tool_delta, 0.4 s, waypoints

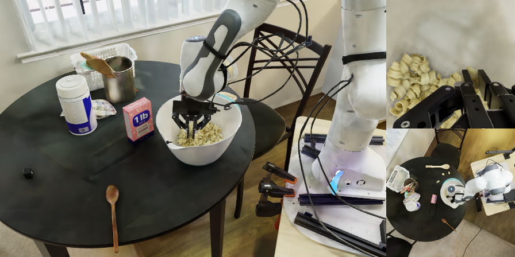R -12 755 866, -5 100 -9, -100 -5 0, 14. Camera 839, 0 64 77, 100 0 0

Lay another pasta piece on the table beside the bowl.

R461498387501509485499
